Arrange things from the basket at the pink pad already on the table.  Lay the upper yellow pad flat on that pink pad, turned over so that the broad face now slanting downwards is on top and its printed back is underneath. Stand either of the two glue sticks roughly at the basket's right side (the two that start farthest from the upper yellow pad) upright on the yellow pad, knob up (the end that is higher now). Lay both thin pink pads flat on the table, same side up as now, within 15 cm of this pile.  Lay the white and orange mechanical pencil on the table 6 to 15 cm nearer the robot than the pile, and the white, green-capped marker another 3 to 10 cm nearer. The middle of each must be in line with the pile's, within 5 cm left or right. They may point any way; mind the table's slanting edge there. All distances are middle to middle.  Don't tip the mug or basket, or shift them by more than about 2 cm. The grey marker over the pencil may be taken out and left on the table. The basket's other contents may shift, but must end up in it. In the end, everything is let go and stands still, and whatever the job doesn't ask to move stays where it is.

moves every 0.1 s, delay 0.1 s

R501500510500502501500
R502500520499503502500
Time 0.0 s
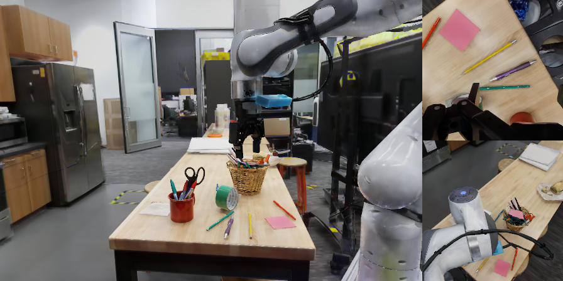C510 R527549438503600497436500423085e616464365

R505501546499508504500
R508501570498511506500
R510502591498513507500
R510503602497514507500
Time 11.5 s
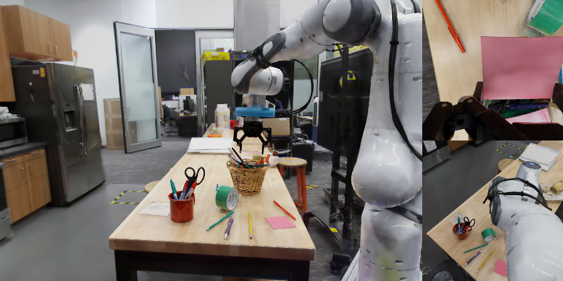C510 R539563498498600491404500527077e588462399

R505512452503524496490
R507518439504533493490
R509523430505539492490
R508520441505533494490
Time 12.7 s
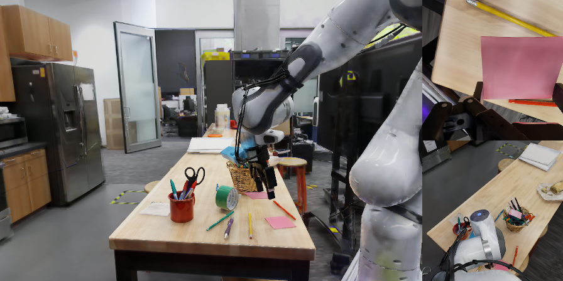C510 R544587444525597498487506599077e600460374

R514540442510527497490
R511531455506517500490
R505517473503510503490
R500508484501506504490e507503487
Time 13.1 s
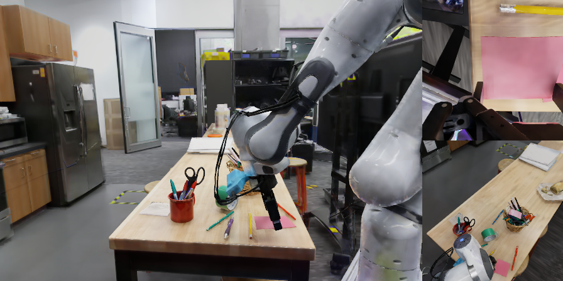C510 R549599430532595501508496600077e599461369

R497502490500504505490e507502489
R496500494500502505490
R498499496500502504490
R499500497499502504490
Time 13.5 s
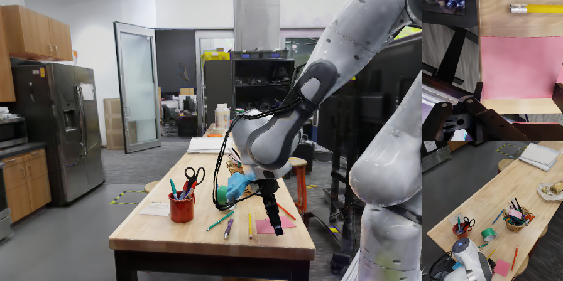C510 R548599428530595501510496599077e600461368

R500500497499501503490
hold
hold
hold
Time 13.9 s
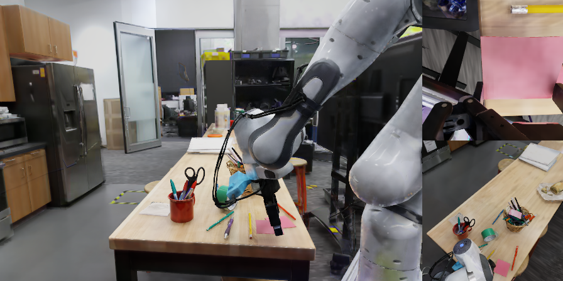C510 R548599427528596500513496599077e601461367

hold
hold
hold
hold
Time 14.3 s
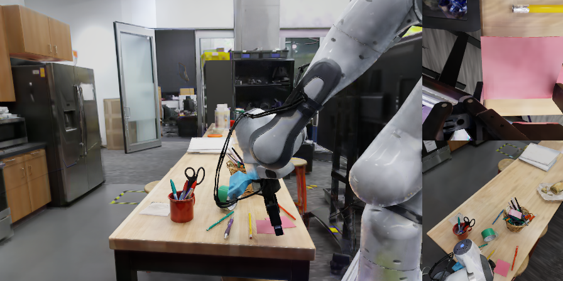C510 R548599427528596500511497599077e601462366

R499503500
R499507500
R499513500500501500490
R499520500
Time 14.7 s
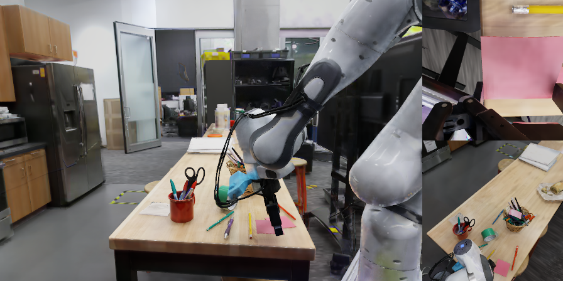C510 R548600427527596500511497599077e600461366

R499522499e474497513
R499521499e472497513
R498517499
R498513499
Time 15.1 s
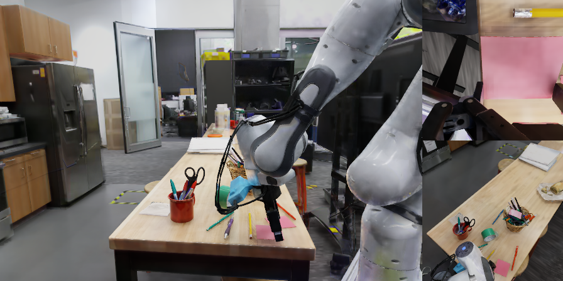C510 R548604428527596501512496599077e597461368

R497508499
R497506498
R497504498499501499514
R497503498499501499509
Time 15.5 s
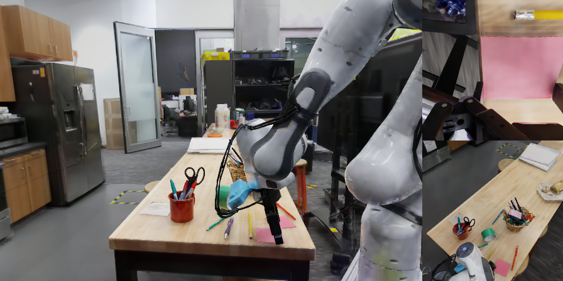C510 R549606428527596500512497599077e594461369

R497503498499501499509
R497503499
R496502500
R496501500
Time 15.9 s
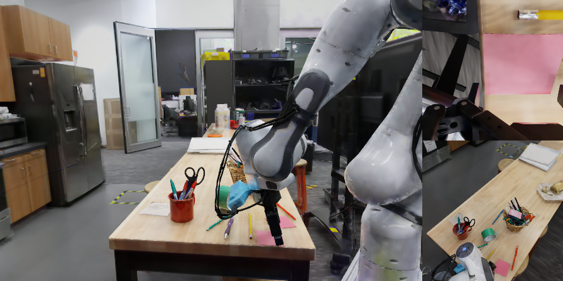C510 R549606427527596499512497599085e594461370

R497500501
hold
hold
hold
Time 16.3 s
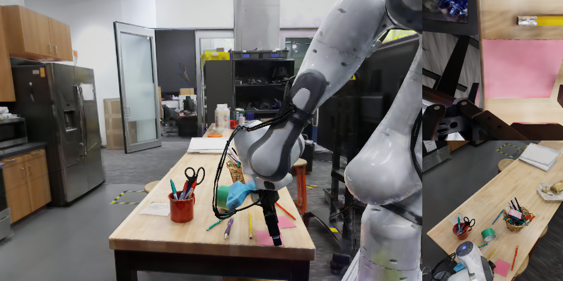C510 R548607427527596499513498599085e593461371

hold
hold
hold
hold
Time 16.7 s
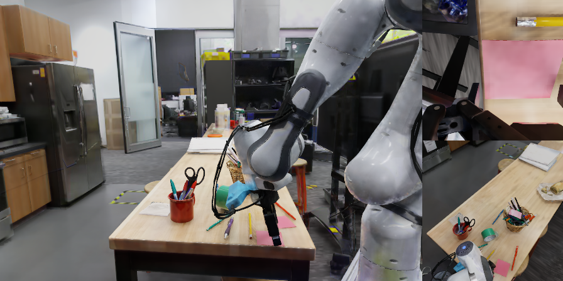C510 R547607427527596499513498599085e593461371

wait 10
R501495500
R501491500
R501477506500498500500
R500465512499496501500
R496454532496484504500e519504479
R494448550492473507500e515502490
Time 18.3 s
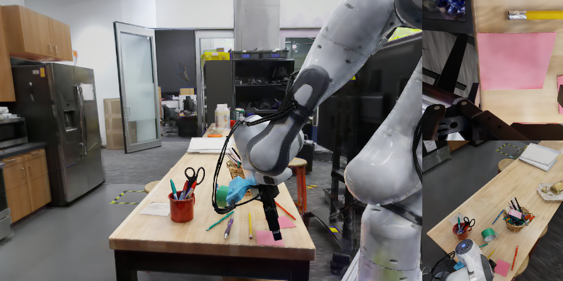C510 R548600430527596500510497599085e596461368

R493447567488459510500
R494449578486449511500
R494453584486442512500
R493457584487439512500
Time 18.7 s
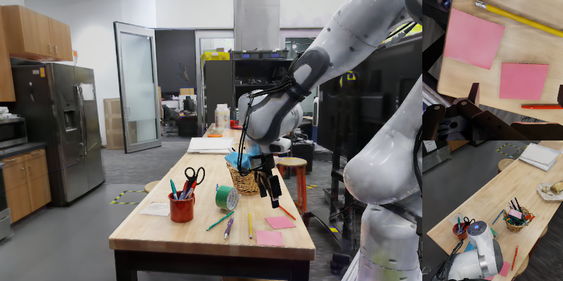C510 R545586447517598501473503596085e600461367

R494473563490454508500
R492476563491453508500
R492487543493465505500
R489483550492460507500
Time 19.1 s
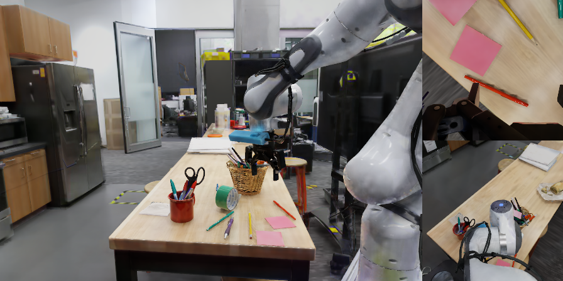C510 R545574467507600501432504573085e600460374

R489489537493469505500
R487483549494462508500
R489489539495470507500
R488484551495463509500
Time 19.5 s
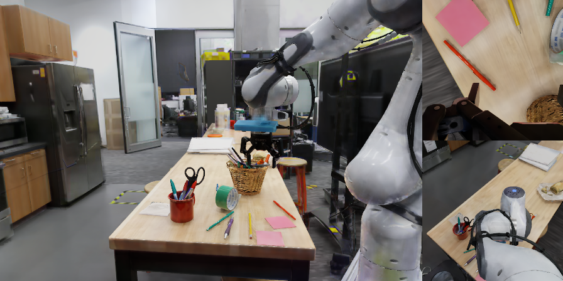C510 R543567481500600500409500542085e597460383

R490490540495471507500
R488486556496464509500
R486483570498457510500
R485484583499461509500
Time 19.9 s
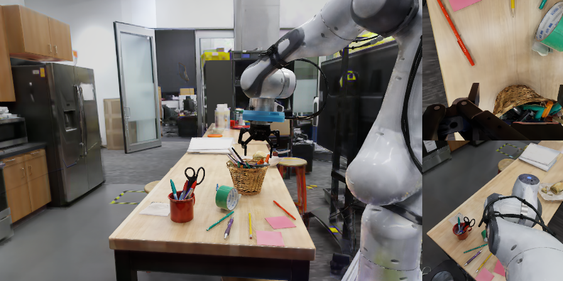C510 R542562492493600498401494514085e594460390

R486487591499468507500
R487497578498480504500
R488504565497487501500
R491509543497493500500
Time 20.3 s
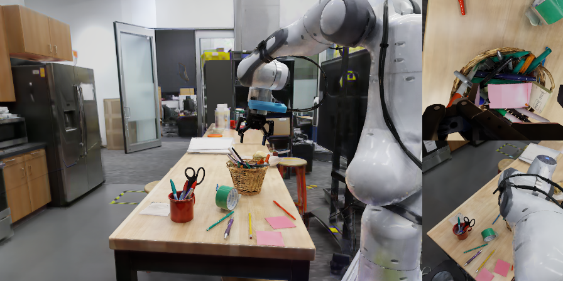C510 R540555513486599496402486486085e586463403

R493509527498495500500
R496508516498497501500
R498505509498497501500
R499505507498498501500
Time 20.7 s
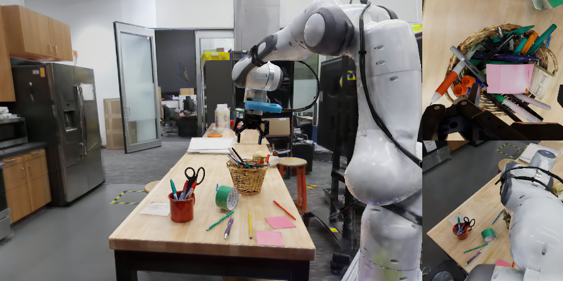C510 R538556520488599495402487483085e581466411

R500505506498498501500
R500506506
R500506505
R500504503
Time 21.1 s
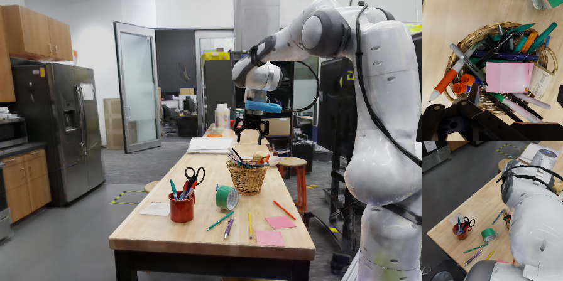C510 R538557522487599494403486482085e580467413

hold
hold
R500498498
R500498498
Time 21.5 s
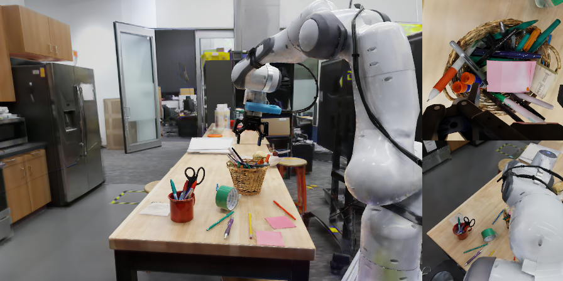C510 R538558522487599493403486482085e579468414

R500498498
R500499498
R500499498
R500499498
R500499498
R500499498
R499506497
R498513496501500500500
R496530495501499501500
R494545495502499501500
R492550497503499501500
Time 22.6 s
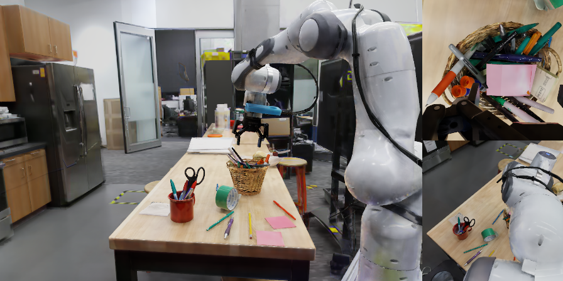C510 R537562521487599492403485481085e579468414

R493550499504499500500
R494540501504499500500
R495531503503499500500
R495521504503499501500
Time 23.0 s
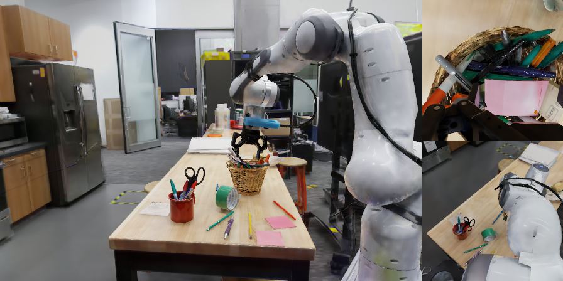C510 R536574519487599492403486481085e578469416

R496515505503499501500
R497510505503500501500
R497508505503500500500
R497508505503500500500
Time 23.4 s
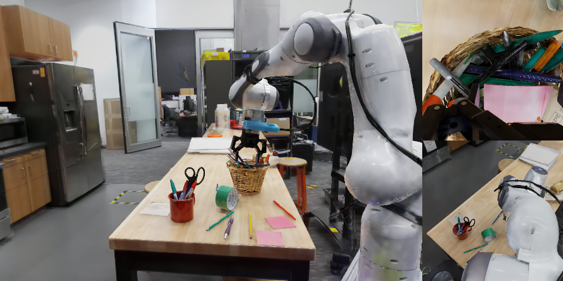C510 R535575519487599492403485481085e577469416

R498508505503500500500
R498508505503500500500
R498507503
R499505502
R499503501
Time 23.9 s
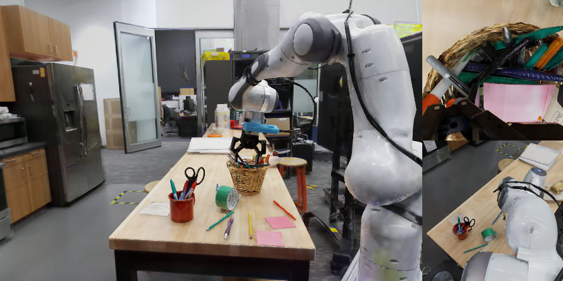C510 R535577520487599494403486481085e577470417

hold
hold
hold
hold
R500499500500500500460
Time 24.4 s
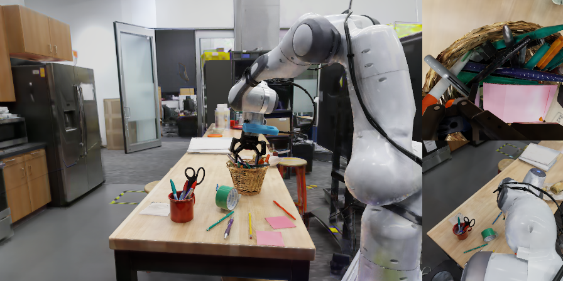C510 R535578521487599495403486481085e576470417

R500499500500500500460
R500499500500500500460
R500499499500500500460
R500499499500500500460
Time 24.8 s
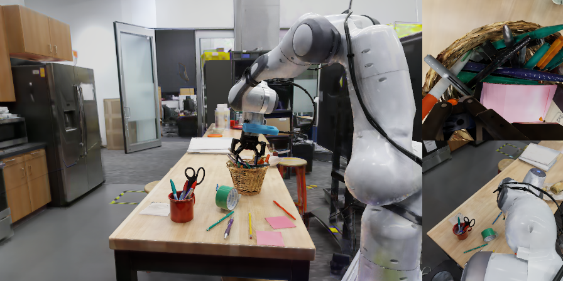C510 R535578521487599495403486480077e576470417

R500499499500500500460
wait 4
R500497500
R500495501
R500487502
R500480504
R501469505
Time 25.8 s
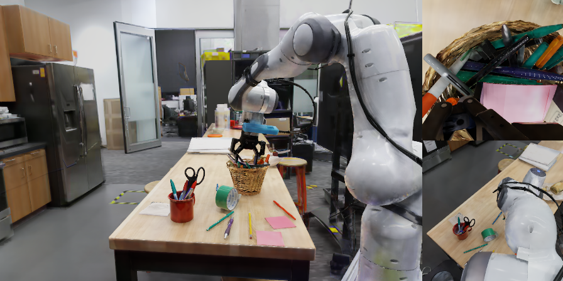C510 R534576521486599496403486480077e577469416

R503461504
R505463503
R507468501
R508480500498500497490
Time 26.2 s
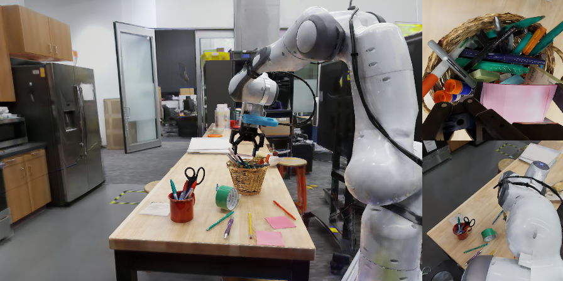C510 R533567522484599497404484479077e578468415

R508490499498501497490
R508496499498501496490
R508498499497501496490
R508499499497501496490
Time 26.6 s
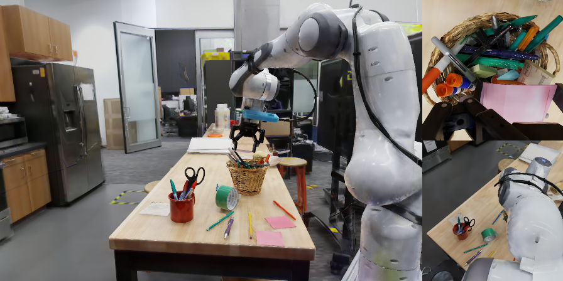C510 R533564522484599497404483479077e579468414

R508498499497501497490
R506498501498502497490
R504499503
R502500503
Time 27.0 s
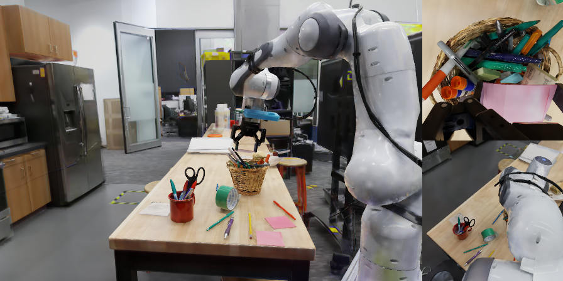C510 R535564522486599495403485479077e579468414

R500501502
R499502502
R498503501
R498502501
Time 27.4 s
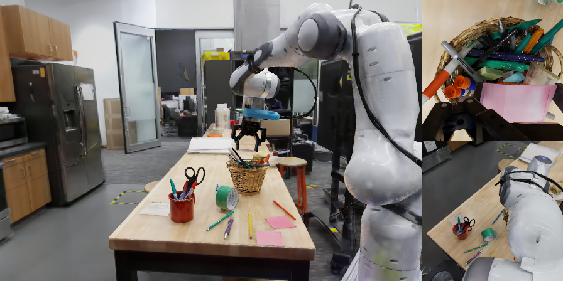C510 R536563522487599495403486481077e579468414

hold
hold
hold
hold
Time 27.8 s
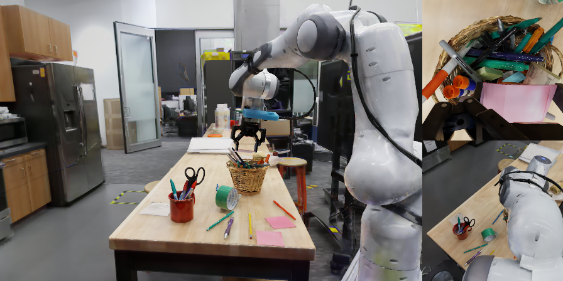C510 R535564522487599495403486480077e580467413

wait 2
R503497493501497501490
R505495487501495501490
R513487466503482503490
R520480445505470506490
R529478423508455509490
R534478407511444511490
R535500404514437513490
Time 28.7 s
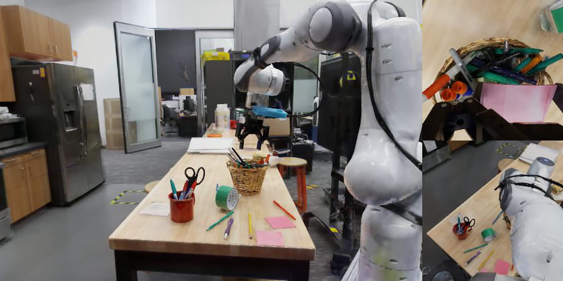C510 R541558509485599494417484447077e587464403

R533522406516435514490
R526554422519434514490
R520574439520437514490
R510563458516453511490
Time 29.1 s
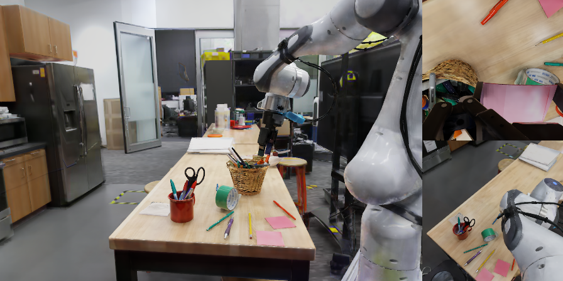C510 R550567488478597495468487406077e599460387

R502570470513460510490
R497575480513463510490
R496578487511471509490
R499581492508481506490
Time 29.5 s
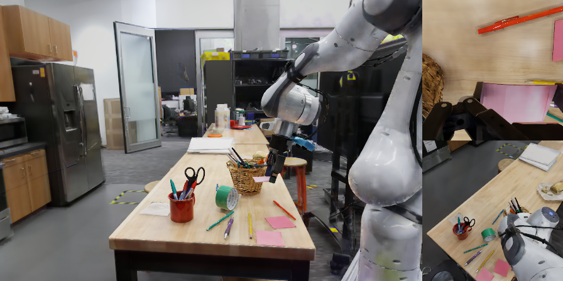C510 R551584481472596495502495400077e600460388

R502566497506490502490
R503551501505494500490
R503533504504497500490
R503519505504498500490
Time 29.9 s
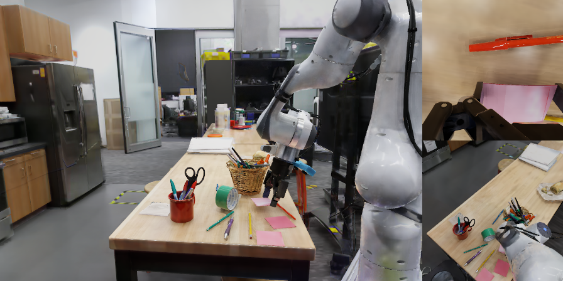C510 R550604478469595494514498401077e591462399

R503509506504499501490
R503503506504499501490
R502501505504499501514
R502501504504500501508
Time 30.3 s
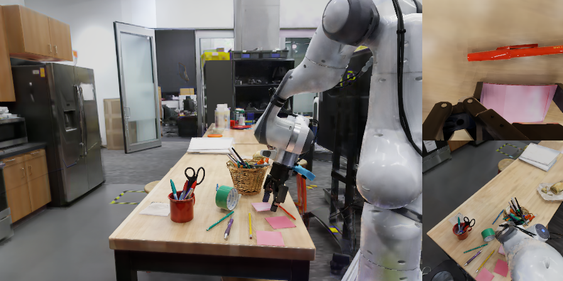C510 R551606478470595494515498401077e588462402

R502502504504500501508
R502502502503500501500
R503503499
R503502498
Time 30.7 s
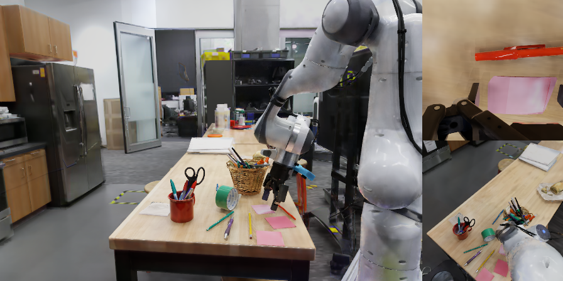C510 R551606480469595496515501401085e588462402

R502502497
R501500498
R500500498
hold
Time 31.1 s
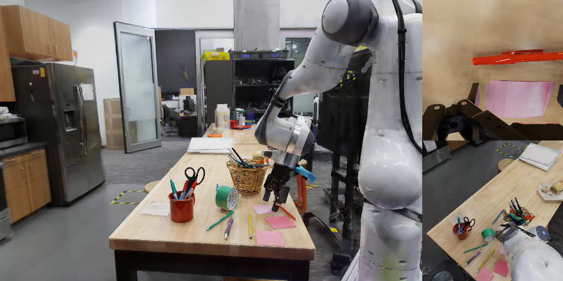C510 R551607479469595497515502401085e588462402

hold
R499498500
R499498500
R499498500
R499498500
R499498500
R499498500
R499498500
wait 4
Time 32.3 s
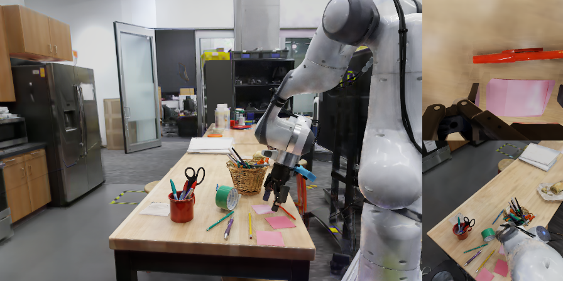C510 R551606480468595497515502401085e589462401

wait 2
R500497499
R500493499
R500477499500498499500
R501463499501497498500
R499442501504490496463
R498426501506483495463
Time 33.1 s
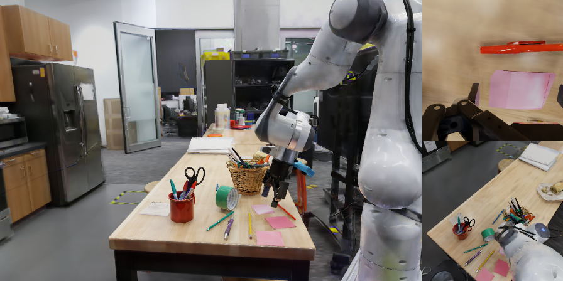C510 R550599481472596498521505402082e594461396

R494416507509473491467
R491412514511466488476
R485418528512461484485
R480427539512458481495
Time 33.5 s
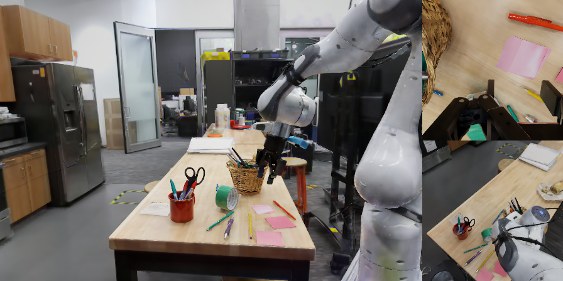C510 R547578483478598502547513413051e603460387

R472444552510455478500
R465458562508453475500
R457477572505453473500
R452491580503454472500
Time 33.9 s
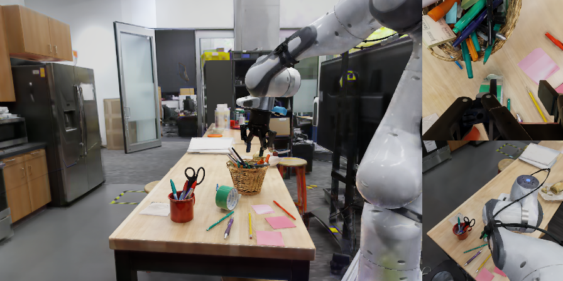C510 R537556497493599511586512450049e597461390

R450506583501463475500
R451515583500471478500
R461519570499482483500
R469518556498490488500
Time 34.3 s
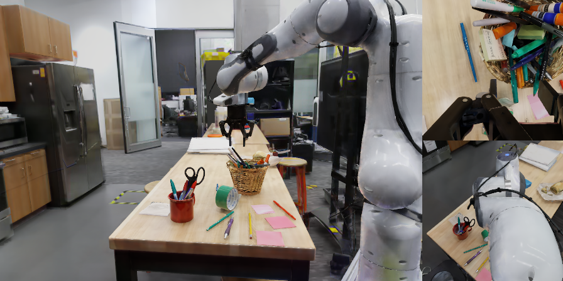C510 R524555515505599515598499478049e581464403

R482514536497495492500
R491508521496498495500
R497505511496499497500
R499504505496500498500
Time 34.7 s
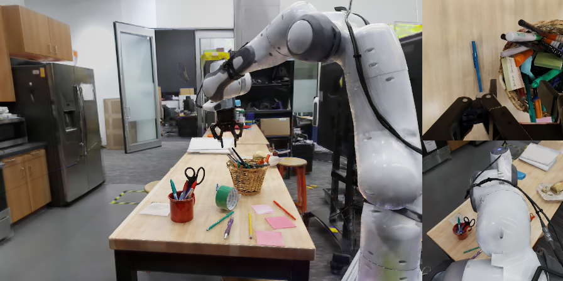C510 R518558525511598517598492484049e570470412

R499505503496500498500
R499507501496500498500
R499507502497500498500
R498506503
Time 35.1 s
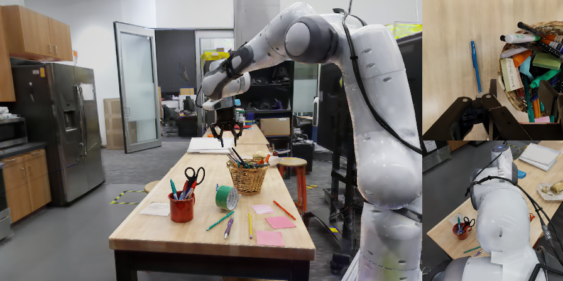C510 R518558526512598515598490484049e569471413

R499504502
hold
hold
R501498499
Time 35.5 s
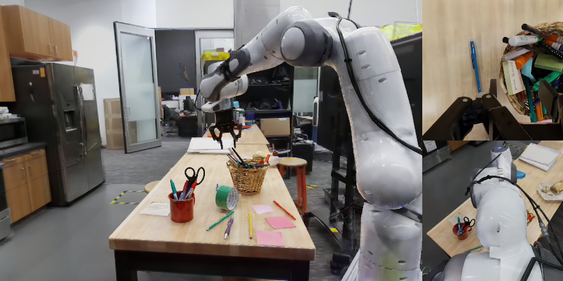C510 R518559527513598514598489485049e567472415

R501498499
R501499498
R501499498
R501499498
R501499498
R501499498
R501499498
R501505499
R502512500499499500500
R504525502
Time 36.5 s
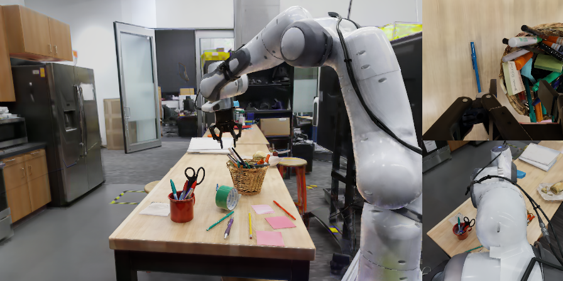C510 R518559527513598514598489485049e567472415

R505537505499498499500
R504541507
R502540510
R500533510
